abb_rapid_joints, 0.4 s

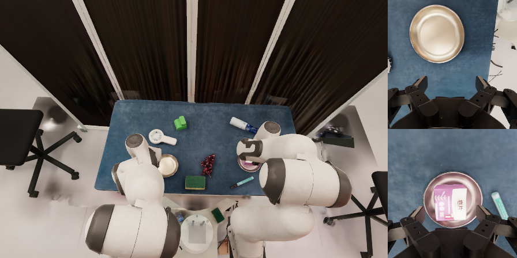R joints -4 -2 -5 -160 -1 158 40, 374 -313 80, 0 0 -100, -100 6 0, 85. L joints 31 -28 -41 -175 -36 148 70, 288 256 108, 1 0 -100, -100 0 -1, 85. Camera -82 26 1231, 47 0 -88, 2 -100 1
T_ROB_R: MoveAbsJ [-4.0,-1.8,-5.4,-160.1,-1.2,158.3,40.3], vmax, fine, tool0;
T_ROB_R: g_MoveTo 84.9;
T_ROB_L: MoveAbsJ [30.8,-28.1,-41.5,-174.7,-35.8,148.1,69.6], vmax, fine, tool0;
T_ROB_L: g_MoveTo 84.9;

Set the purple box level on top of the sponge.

T_ROB_R: MoveAbsJ [-4.0,-1.7,-5.4,-160.0,-1.2,158.3,40.3], vmax, fine, tool0;
T_ROB_L: MoveAbsJ [40.8,-25.1,-36.6,-171.3,-27.9,147.5,76.5], vmax, fine, tool0;
T_ROB_L: g_MoveTo 85.0;
